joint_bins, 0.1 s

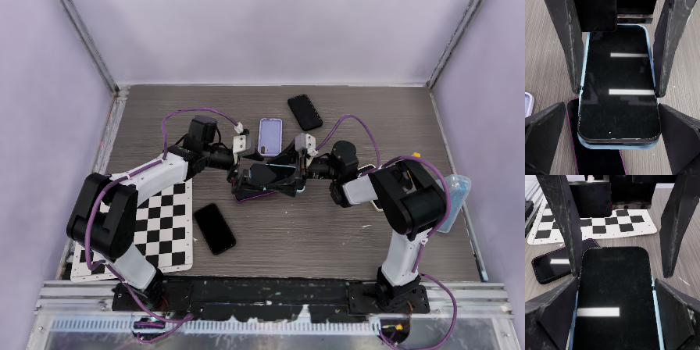R joints 24 106 39 70 -65 3, 294 -6 146, 1 100 3, 100 -1 -1, 75. L joints -24 94 57 -3 59 36, 301 24 144, 1 -94 -33, -100 -1 0, 90. Camera -175 -8 956, 50 3 -87, 1 -100 -2

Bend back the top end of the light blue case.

128 128 128 128 128 128 99 124 130 140 110 119 133 254
